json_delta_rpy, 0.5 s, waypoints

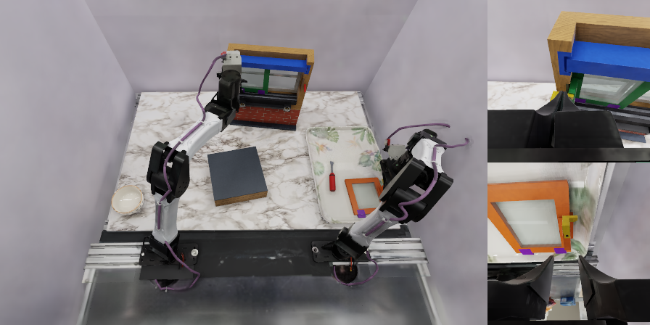R 205 -510 84, 1 -2 -100, 1 -100 2, 37. L 576 78 287, 100 2 -8, 3 -100 2, 0. Camera -167 47 949, 50 -1 -87, -2 -100 0

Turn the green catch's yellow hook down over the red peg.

{"right": {"position": {"x": 0.2, "y": 0.0, "z": -0.3}, "rotation": {"roll": 0.3, "pitch": -0.2, "yaw": 0.1}, "grip": 0.43}, "left": {"position": {"x": -2.1, "y": 4.2, "z": -11.8}, "rotation": {"roll": 1.0, "pitch": 1.1, "yaw": 0.7}}}
